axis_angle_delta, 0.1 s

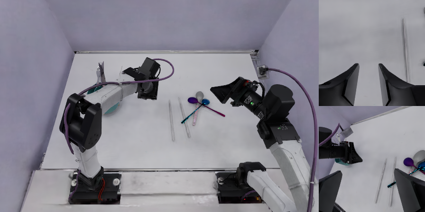R 284 -193 287, 84 52 -16, 33 -73 -60, 90. L 366 81 106, 43 -15 -89, -16 -98 8, 36. Camera -110 43 857, 50 -1 -87, -1 -100 0

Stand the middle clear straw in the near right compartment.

right position: 0.0 0.0 0.0; rotation: -0.62 -0.70 0.36 0.1
left position: -2.3 -3.0 -1.8; rotation: 0.30 0.86 0.41 13.3; gripper: 3.6
